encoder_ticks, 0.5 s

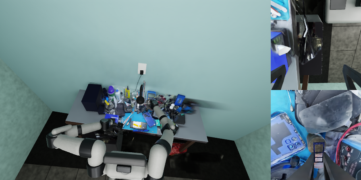R joints -47 20 -47 -60 -28 15 -64, 593 -152 54, 15 10 -98, 98 10 16, 14. L joints -55 72 -76 -141 -7 57 -58, 302 178 138, -1 0 -100, -100 2 1, 89. Camera -100 -36 1203, 63 2 -78, 7 -100 3
1510,2276,1515,1369,1734,2214,1318,14,1422,2870,1188,446,1972,2702,1387,89

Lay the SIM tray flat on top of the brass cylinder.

1519,2262,1524,1388,1721,2204,1330,10,1422,2870,1188,446,1972,2702,1387,89
